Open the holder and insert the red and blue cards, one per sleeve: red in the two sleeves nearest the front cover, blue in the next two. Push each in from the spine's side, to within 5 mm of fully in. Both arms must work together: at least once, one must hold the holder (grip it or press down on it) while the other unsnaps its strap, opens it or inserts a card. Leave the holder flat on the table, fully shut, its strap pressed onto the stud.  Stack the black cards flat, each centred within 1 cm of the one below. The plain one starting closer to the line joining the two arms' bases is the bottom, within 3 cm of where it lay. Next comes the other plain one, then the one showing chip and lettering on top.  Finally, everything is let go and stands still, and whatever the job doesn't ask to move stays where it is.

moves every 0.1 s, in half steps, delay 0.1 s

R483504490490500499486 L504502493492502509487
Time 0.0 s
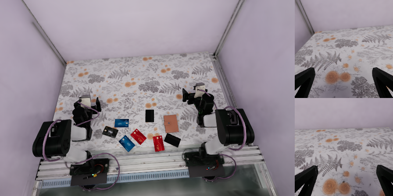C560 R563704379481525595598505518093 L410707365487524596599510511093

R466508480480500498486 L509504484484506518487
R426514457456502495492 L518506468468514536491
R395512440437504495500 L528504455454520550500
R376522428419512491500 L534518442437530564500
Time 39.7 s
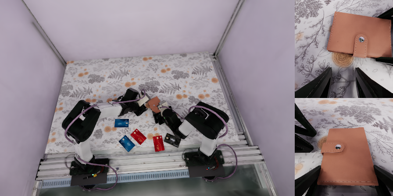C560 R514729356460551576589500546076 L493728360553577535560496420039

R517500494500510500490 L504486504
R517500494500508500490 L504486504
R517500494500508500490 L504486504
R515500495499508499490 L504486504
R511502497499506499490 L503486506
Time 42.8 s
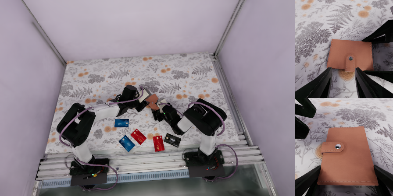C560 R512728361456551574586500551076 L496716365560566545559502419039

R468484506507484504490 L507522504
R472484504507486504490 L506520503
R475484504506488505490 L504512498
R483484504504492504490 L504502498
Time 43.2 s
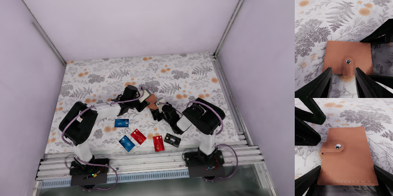C560 R509728361453550573584500555076 L497718365560567544559500419039

R489486503504494504490 L503496500
R493486505504498504490 L503496500
R496486504
R499486507504502504490
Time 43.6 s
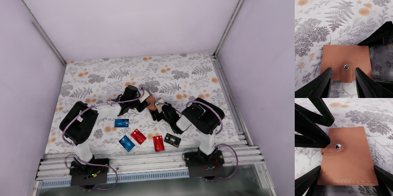C560 R508728360450550571581500558076 L497718365560567544559499419039

R499486507504502504490
R499486507504502504490
R499488507504502504490
R499488507504502504490
R499488507504502504490
R499488507
R499490504
R499492504
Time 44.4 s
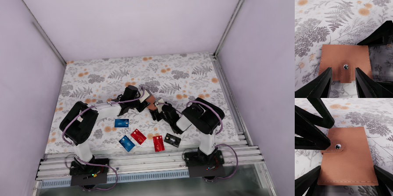C560 R507728361449549571581500558076 L497718365560567544559499419039

R500494503
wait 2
L497504500
L496510499499498501500
L494514497
L496514496
L496514496
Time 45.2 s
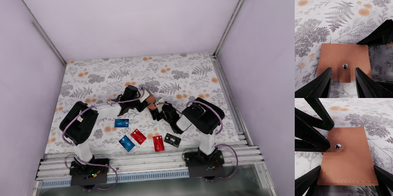C560 R507727361449548572581500558076 L498718365561566544559499419039

L494516495
L493516496
L491516495
L491518495
L491518495496498504500
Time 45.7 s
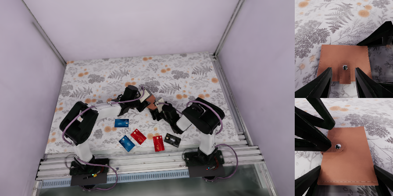C560 R507727361449548572581500558076 L498718366561566544559499419039

L491516495496500504500
L493514496
L494510497
L496508496
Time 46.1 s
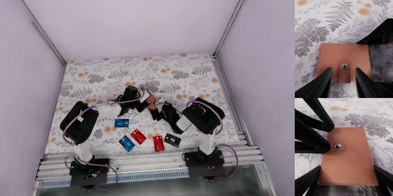C560 R507727361449548572581500558076 L498719365561566544559499419039

L497506497
L497506497
L496504499
L497504497
L497502497
hold
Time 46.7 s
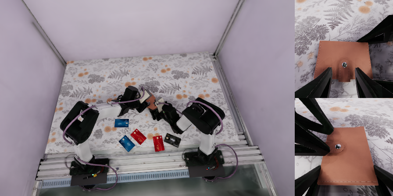C560 R507727361449547572581500558076 L497720365560567543559499420039

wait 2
R499502499
R494502497500496500490
R491500498
R491500498
R493500499
R493500499
R496502499
R496502499
R496502499
R496502499
R497502500
hold
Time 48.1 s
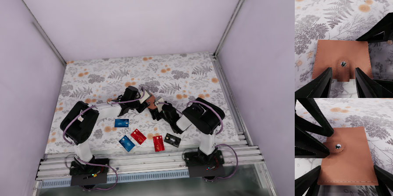C560 R507726362448547572581500558076 L497720365560568543559499419039

R500504500
R500504497
R501504499
R501504499
R501504499
R501510499 L503504503
R501514499 L506508505
R501516499 L507514507
R500518500 L510518509
R500512500 L510520509
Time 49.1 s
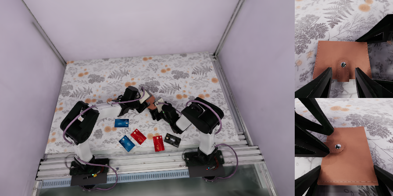C560 R507728361449548571581500559076 L497721364559568542559499419039

R500510503 L511516512
R501508501 L511506512
R500508500 L511500512504498496500
R501508499 L509498511
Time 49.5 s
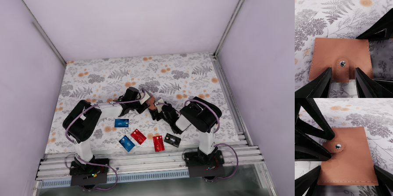C560 R507728362448547572581500559076 L497724365559569542559498419039

R501508499 L509500511
R501508499 L509500508
R501508499 L509502508
R503508497 L507500507
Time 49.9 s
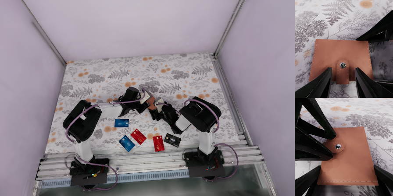C560 R506728362448546572581500559076 L497723365559568543559499419039

R503508497 L506498505
R503508497 L504498504
R503508497
R503508497
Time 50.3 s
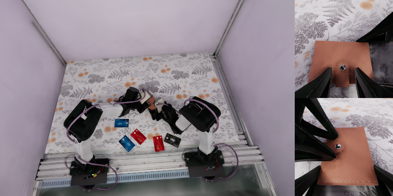C560 R506728362448546572581500559076 L498723366560567543559499420039

R503508497
R503508497
R503508497497500497514
R503508497497500497508
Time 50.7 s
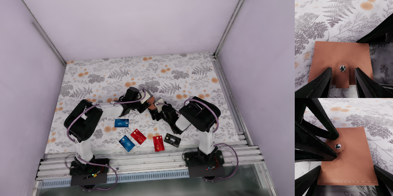C560 R506728362448546572581500559077 L498723366560567543560499420039

R503506497497500497506
R503506497
R503506497
R503506497
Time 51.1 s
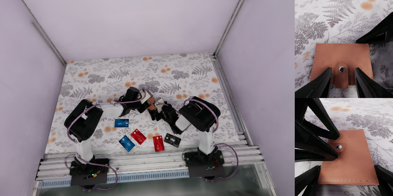C560 R506728362448546572581500559084 L498724366560567543560499420039

R503506497
R503506497
R503506497
R503506497
R503506497
R503506497
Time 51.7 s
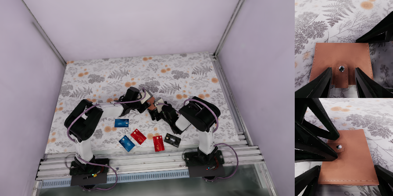C560 R506728362448546572581500559084 L498724366559568543560498420039

R503506497
R503504497
R503504497
R503504497
R503504497
R503504497
R503504497
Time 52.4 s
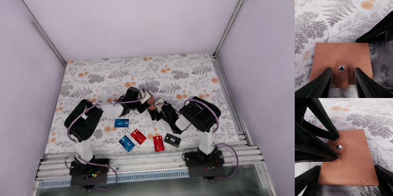C560 R506728362448547571581500559084 L498724366559568543560498420039

R503504497499500499484 L503494506495500509500
R503504497499500499484 L505490510490498517500
R503504497500500500489 L505492510491498516500
R503504497500500500492 L497512500487498518500
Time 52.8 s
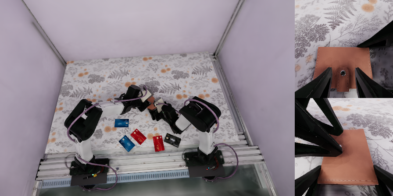C560 R506728362448547571581500559076 L500720368558569543560499420039

R503504497500500500492 L487542485480498522500
R503504497500500500492 L485550484481500521500
R503504497 L489550488487500515500
R503504497 L491550486489500512500
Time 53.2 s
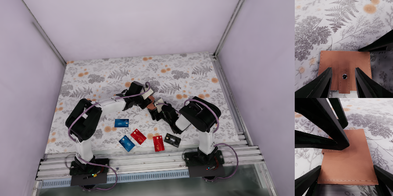C560 R506728362448547571581500559076 L500719369554574541561499421039

R503504497 L489548488492502509500
R501504499 L491542489495502509500
R501504499 L494538489495502506500
L494536489496502507500
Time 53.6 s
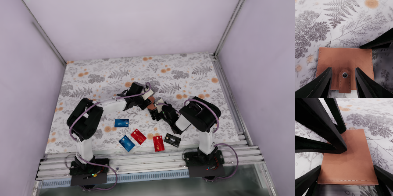C560 R506728362447546571581500559076 L500722368552576539561499421039

L492536490495502506500
L492536490495502506500
L492536490495502506500
L495532490495502506500
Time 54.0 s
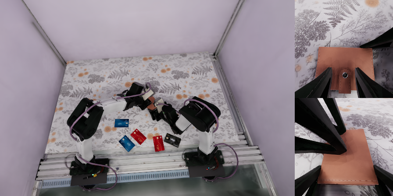C560 R506728362447546571581500559076 L500723368552576539561499421039

L495522493
L495510493
L497508494
L497508494
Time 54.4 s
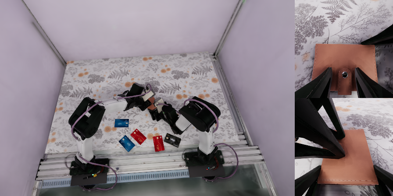C560 R506728362447546571581500559076 L499725368551577538561499420039

L497508494
L497508494
L497508494
L497506494
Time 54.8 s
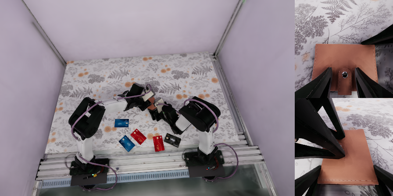C560 R506728362447546571581500559076 L499725368551577538560499420039

L497506494
L497506494
L497506494
L497506494
L497506494
L499504499499498501470
L500500500499498501470
L501500499497500500482
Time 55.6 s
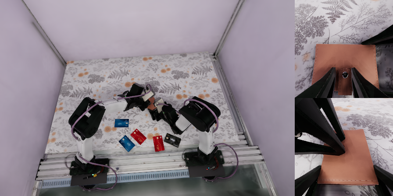C560 R506728362447546571581500559076 L500725368551577538560500420023

L496502504499498501491
L496500504499498501491
L496500504499498501491
L496498504507498490490
L496494504513498480490
L497490503524498468490
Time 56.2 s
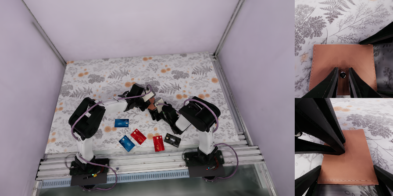C560 R506728362447546571581500559076 L500725367552576539560500420019

L500486500528498460490
L499484499528498455490
L497484497527498452490
L496484496527498452490
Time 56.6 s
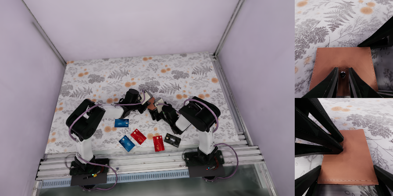C560 R506728362447546571580500559076 L499724367564559549559503420019

L494486495527500452490
L493488493527500452490
L488490492526500453490
L490494493517500467490
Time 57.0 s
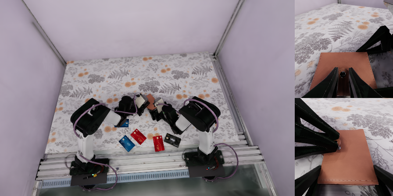C560 R506728361447546571580500560076 L498722366575535557560502420019

L493500493508502480490
L494502495499502489490
L494506495496502496490
L496506496494502497490
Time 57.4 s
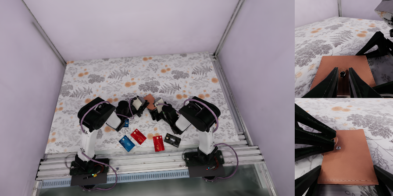C560 R506728361447546571580500560076 L498721366578522559560502420019

L496508496494502497490
L496508496494502497490
L496508496494502497490
L496508496494502497490
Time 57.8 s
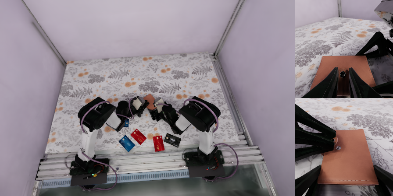C560 R506728361447546571580500560076 L498721366578522559560502420019

L496508496493502499490
L496506496493500499490
L496508496493500499490
L496508496494500500490
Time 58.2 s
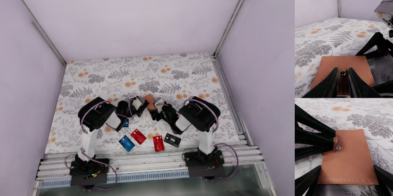C560 R506728361447546571580500560076 L498721366578521559560501420019

L497508497
L497508497
L497508497
L497508497
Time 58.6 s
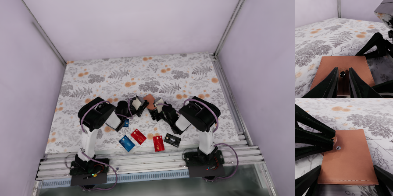C560 R506728361447546571580500560076 L497721366578521558560501420019

R501500501500500500517 L497508497496500502540
R501500501499502499517 L497508497496500502540
R501500501500500500514 L501502501499500501540
L517482505511504499538
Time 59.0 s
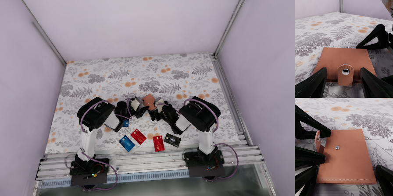C560 R507728362447546572581500559091 L494724365577525558561496421058

L517482505511502499533
L527482494510508501518
L539482484510514498500
L540482482510514498500
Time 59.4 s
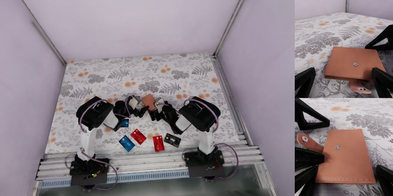C560 R507728362447546572581500559092 L491724368573526563566496425092

L540482482510514498500
L540482482511516499500
L540482482511514499500
R500496497 L533478479511514499500
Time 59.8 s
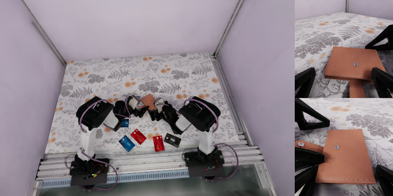C560 R507728362447546572581500559092 L491724368573526563566496425092

R503494494 L527476473510514498500
R508482485 L506466457510514498500
R516470477 L487456443510516498500
R525456463 L480440447501514493500
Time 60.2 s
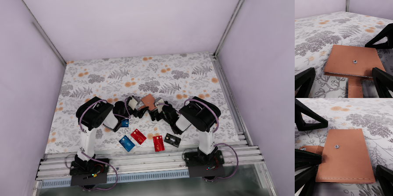C560 R507728361448547571581500559092 L490725365573528562566494425093

R528440460 L482418470498508485500
R520434469507500504500 L489398515477492469500
R508426480512498508500 L492386547461480457500
R491422486516496503500 L502388564442472448500
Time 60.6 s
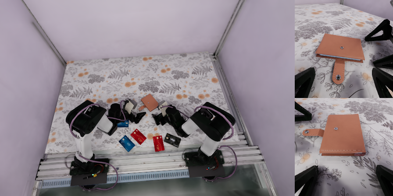C560 R514728353452556567581500559092 L486723357576534555563480425093

R480420487515490498500 L511392572432466444500
R468410460510478477500 L514416562425462443500
R463406437505466456500 L514440547421460442500
R458400421499456442500 L512456538422458443500
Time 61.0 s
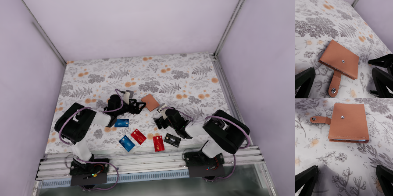C560 R515726345455565561577494564092 L487716363575540553565440453093

R466412412493450434500 L515460538426456444500
R484450399482446424500 L519454542434452445500
R495476387475440421500 L523452546436450445500
R492494387471434428500 L522452544452456454500
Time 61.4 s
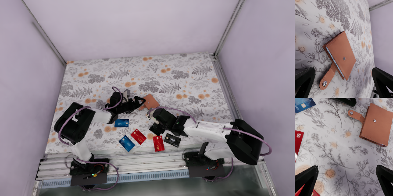C560 R509716333463581546556480580092 L487719363573548549557418496093

R488504392469432436500 L519454544467462462500
R481510393462430449500 L518454540487474475500
R466510391456428460500 L516452539502484483500
R459512414462440479500 L516452536512492489500
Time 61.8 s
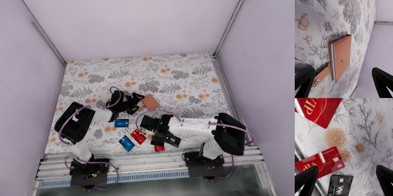C560 R511721313497599516514484598092 L487719365571551548539414533093

R454514434470452494500 L517452535518496492500
R454510464482470511500 L517452535521496495500
R450502484491480519500 L517452535522498496500
R440492497497488527500 L516454533522498496500
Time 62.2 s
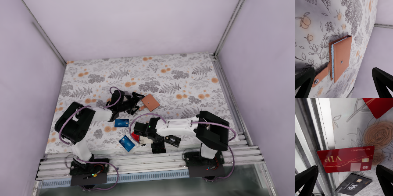C560 R513727303513599500494501600092 L488719365571551549537415536093

R439486502501490528500 L511456529521498495500
R439484504503492530500 L505468521517500496500
R439484504503494530500 L502478513513500498500
R439484504503494530500 L502484507508500500500
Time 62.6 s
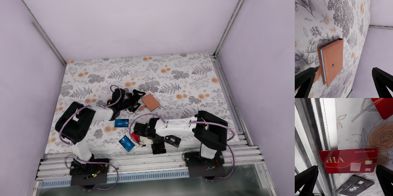C560 R513727302514599499492502600092 L489715368571547552535412532093

R439484504503494530500 L500490506506500500500
R442484507504494528500 L500492503
R448484507504496525500 L500494500
R457484509505498521500
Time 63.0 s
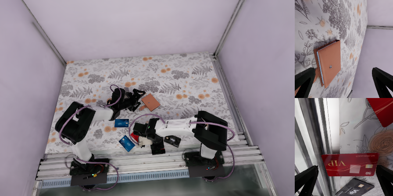C560 R510728302510599498490503599092 L489714369571546554535411529093

R466484507504500517500
R480490507502500510500
R492496503
hold
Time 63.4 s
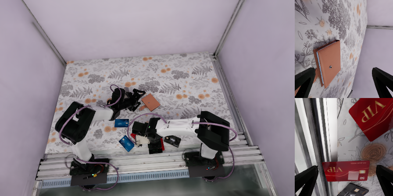C560 R505725303501600500489500599092 L489714369571546554535411529093

R504502501
R504502501
R504502501
R506502500
R506502500
R506502500
R506502500
R506502500
R504502501
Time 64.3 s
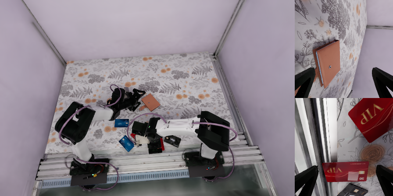C560 R505725303501600500489500599092 L489714369571545554535411529093

R504502501
L501504499
L501504499
L501504499
L500504497
L500504500
L501504499
L509510502
L514516505
L517520508500502500500
L519522509
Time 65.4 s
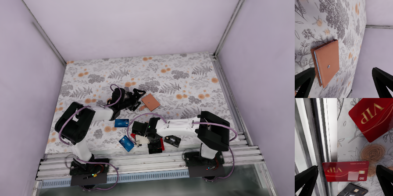C560 R505725303501600500489500599092 L490713369572545554535411528093

L515528511
L513528512
L512522514
L512520514
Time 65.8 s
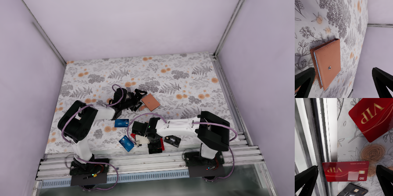C560 R505725303501600500489500599092 L492716370572546552536411528093

L512518514
L511514512
L508514512
L503512511
